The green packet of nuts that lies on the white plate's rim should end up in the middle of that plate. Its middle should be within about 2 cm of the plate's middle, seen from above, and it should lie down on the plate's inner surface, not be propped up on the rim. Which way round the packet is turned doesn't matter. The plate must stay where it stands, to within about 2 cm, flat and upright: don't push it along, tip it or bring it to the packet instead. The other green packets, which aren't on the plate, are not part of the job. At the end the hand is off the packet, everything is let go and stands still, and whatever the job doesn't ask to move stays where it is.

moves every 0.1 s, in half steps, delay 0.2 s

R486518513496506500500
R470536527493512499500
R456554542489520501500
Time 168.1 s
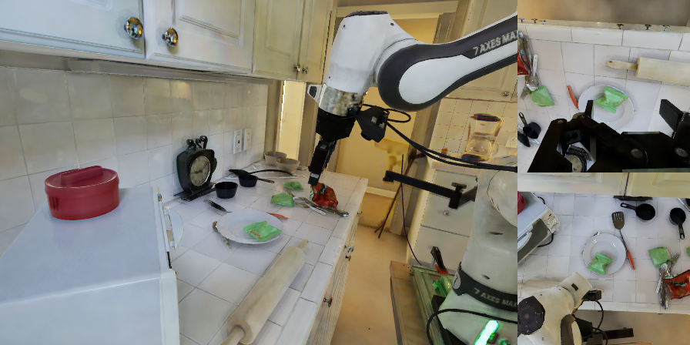C517 R537550408493596528460523411087e653461357

R443566553485524500500
R434570558484526499500
R428570559482526499500
R425570558482526499500
R425570556482526499500
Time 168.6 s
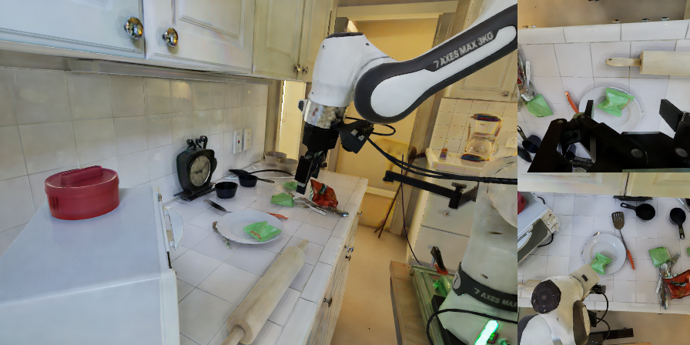C517 R532560415496597524451519415087e642458361

R426570556482526499500
R428572555483526501500
R428572555483526501500
R432574553485526500500
R435574551485526500500
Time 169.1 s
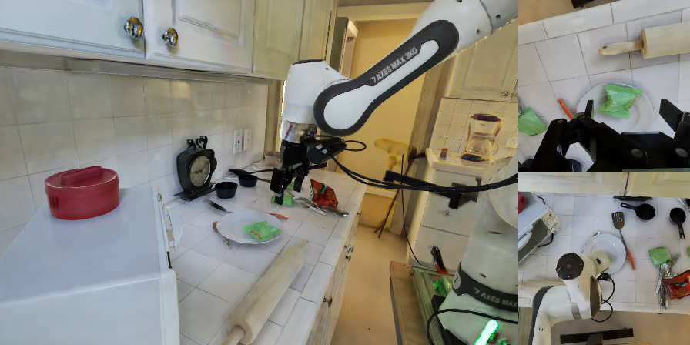C517 R522573423499599515439511422087e622456373

R438570548485524500500
R448556539487520501500
R454548534490518502500
R462538528492516501500
R469532523494514501500
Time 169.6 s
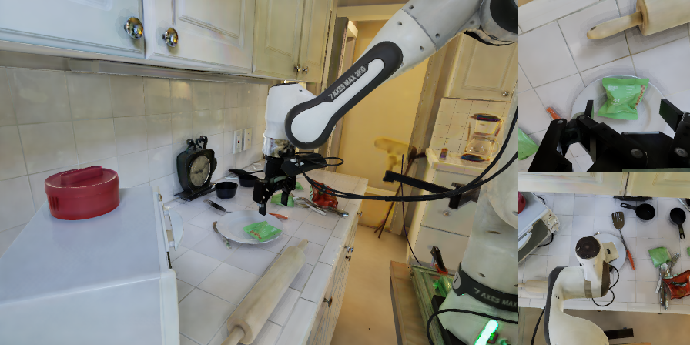C517 R514585431501600506429505430087e607459383

R472526520495512502500
R475522518496510502500
R479516516496508502500
R481514515496508502500
R482514515496508502500
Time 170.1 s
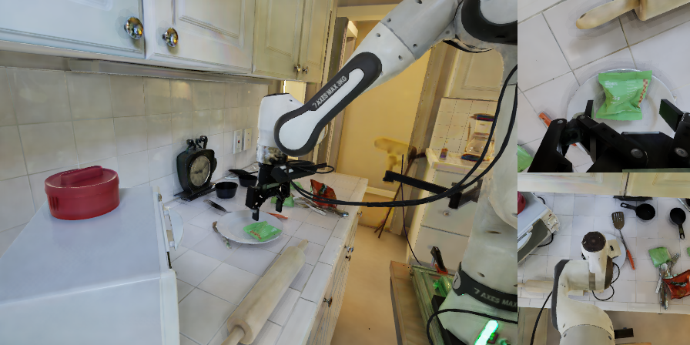C517 R511592433501600503425503434087e600462388

R482516515496508502500
R482516515496508502500
R483510512497506503500
R485506511
R489500509
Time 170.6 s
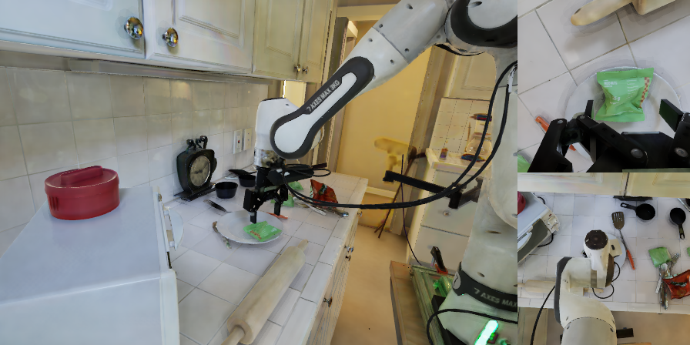C517 R509594434502600501423502436087e598463390

R489498509
R491498509
R491498509
R493498508
R494500507
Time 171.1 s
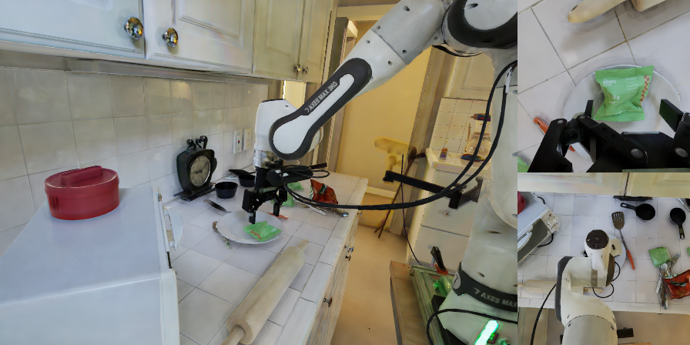C517 R509595435501600501422501437087e597463390

R497502503
hold
hold
hold
hold
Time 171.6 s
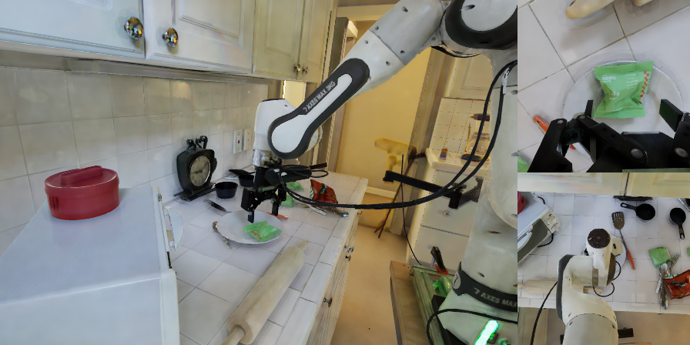C517 R508595436500600500421500438087e596464391

hold
R499516498
R499530498
R499540498
R501544497
R502538499
R502530499
R502524499
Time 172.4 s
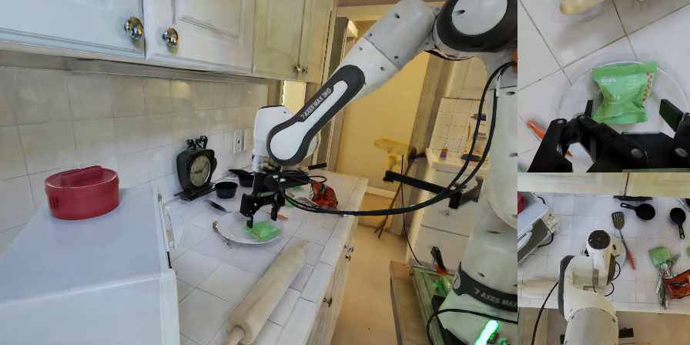C517 R507600435500600500421500438087e594465393

R503520501
R504520500
R504516500
R504514500
R504510500
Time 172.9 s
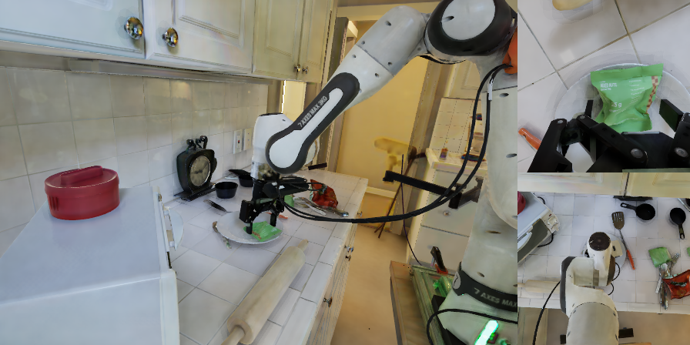C517 R507604435500600500421500438087e591467394

R504506500
R504504500
R504502500
R504502500
R504502500
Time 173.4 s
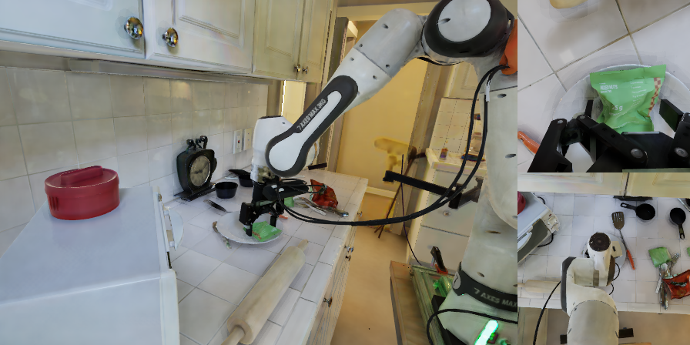C517 R507606435500600499421499438087e591468395

R504502500
R504502500
R504502498
hold
hold
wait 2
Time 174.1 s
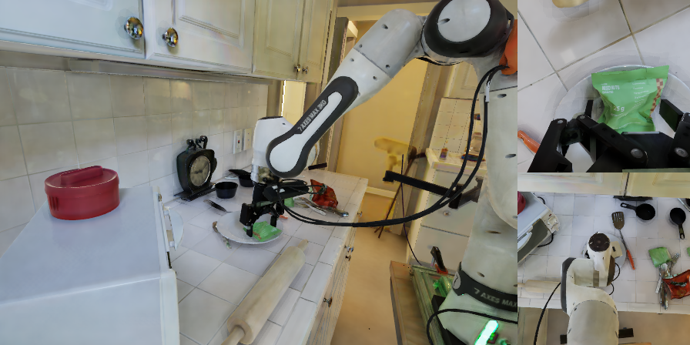C517 R507606435500600500422500438087e590468395

hold
hold
R500498500500502500460
R500498500500502500460
R500498500500502500460
R500498500500500500460
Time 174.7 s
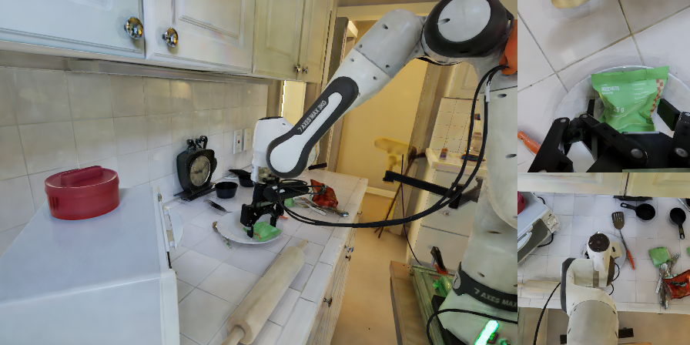C517 R507606435500600500422500438078e590468395

R502498499499500498460
R502498499499500498460
R502498499499500498460
hold
hold
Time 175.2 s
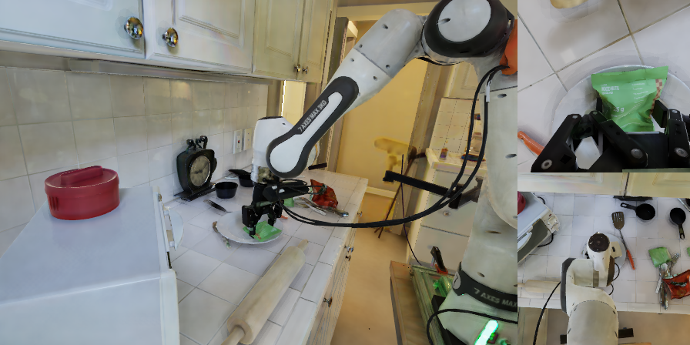C517 R507606435500600500421500438065e590468395

hold
hold
hold
hold
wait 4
R487480515510500507490
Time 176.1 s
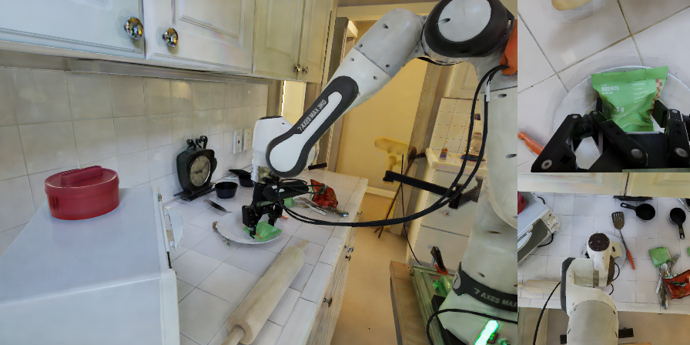C517 R508606435501600500421501438065e590468395

R473460528517500514490
R458462543524500518490
R454470548523500521490
R456486544520500520490
R464498536516500515490
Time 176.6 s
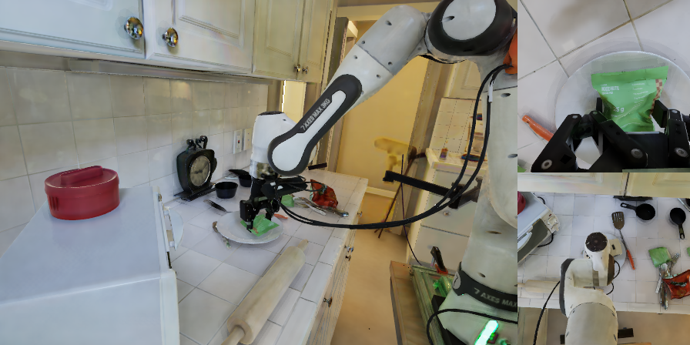C517 R504602439497600508421502438065e591467393

R469512529513500514490
R472524521510500513490
R474530516509498511490
R478532514509498509490
R479530512507498510490
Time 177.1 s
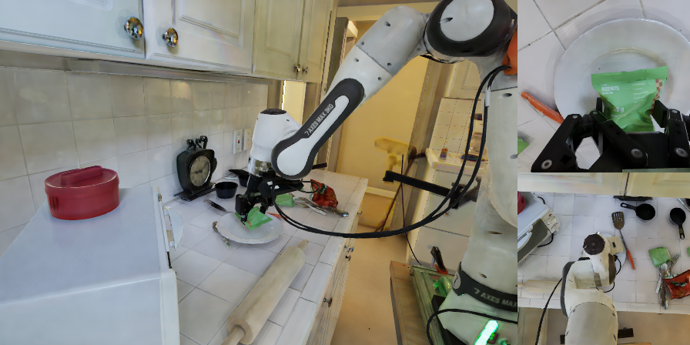C517 R500600445490598517421503439065e591467393

R479528512507500510490
R480526514507500510490
R481522511506500508490
R484518507503498507490
R486514504502498505490
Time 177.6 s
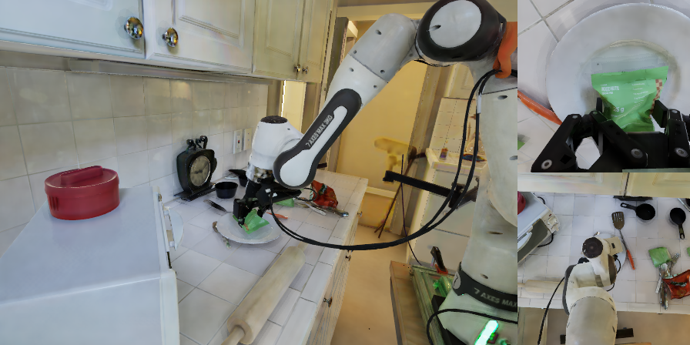C517 R498604447487597522421503439065e588469394

R486510504501498506490
R486508504501498506490
R488508503501498506490
R491510504
R495508504
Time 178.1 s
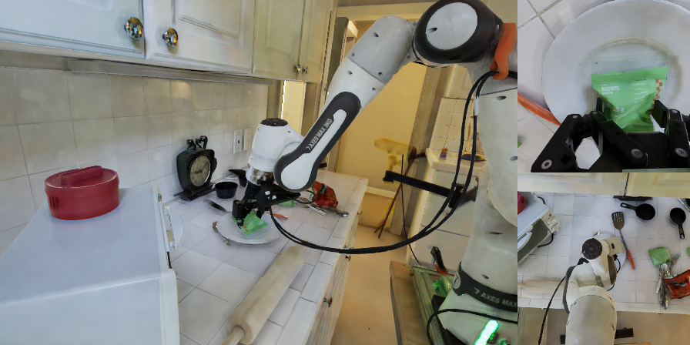C517 R497605448485596523421502439065e586470394

R499506503
hold
hold
hold
hold
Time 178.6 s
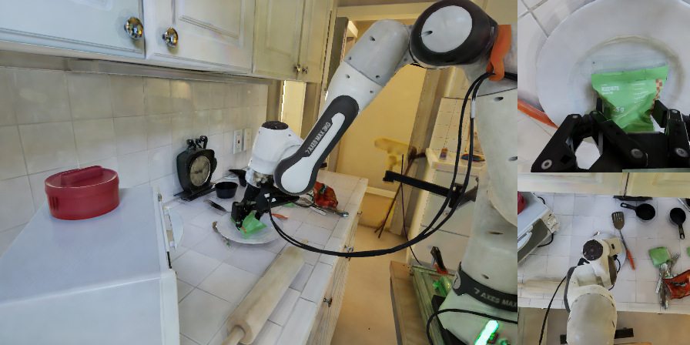C517 R496606448484596523421501438065e585471395

hold
hold
hold
hold
hold
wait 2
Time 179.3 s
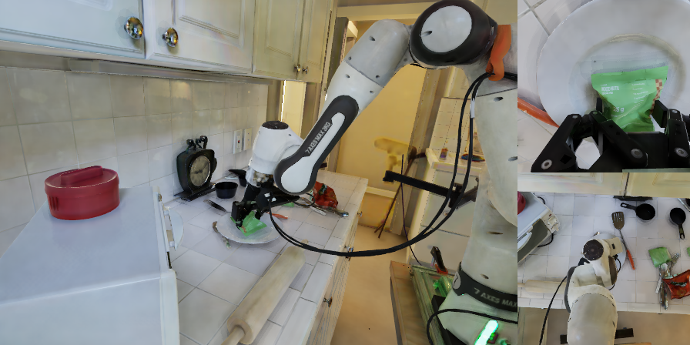C517 R496606448484596523421501438065e585471395

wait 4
R499498498500502500522
R499498498500502500522
R500498500500502500522
R502498499500502500514
R502498499500502500505
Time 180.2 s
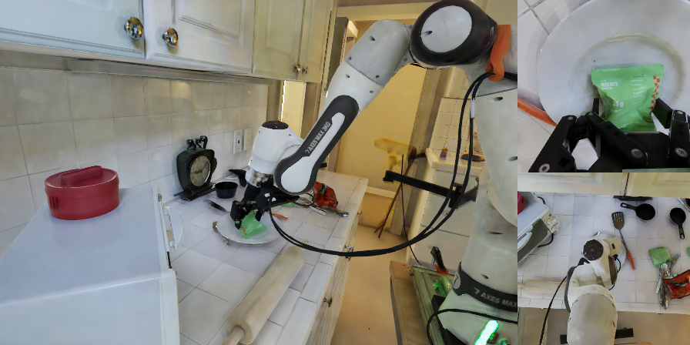C517 R496606448484596523422501438077e585471395

hold
hold
hold
hold
hold
hold
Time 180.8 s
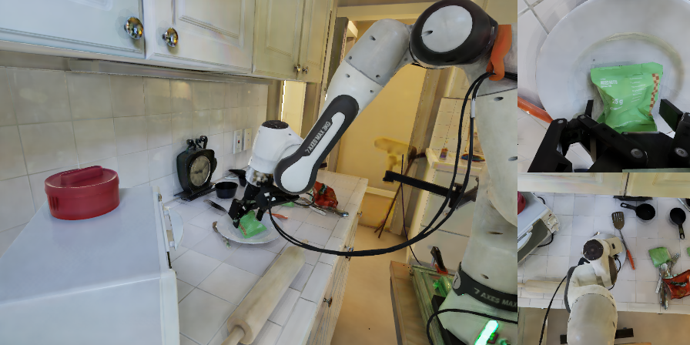C517 R496606448483596523421501438087e586471395

hold
R507480492
R511458486
R530424473
R544396458
R565390446
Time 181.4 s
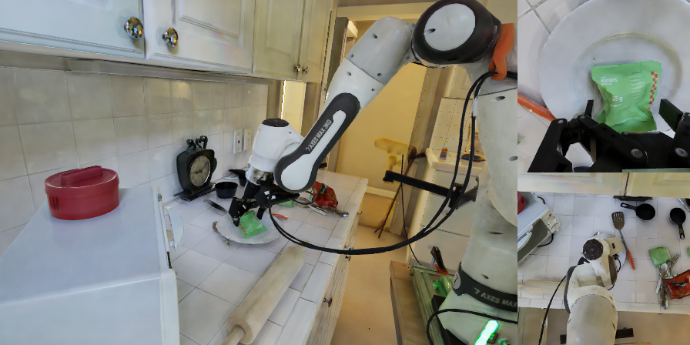C517 R496603448484596523421501439087e588469394

R581394437
R568428447
R549462462
R528488474
R513504485
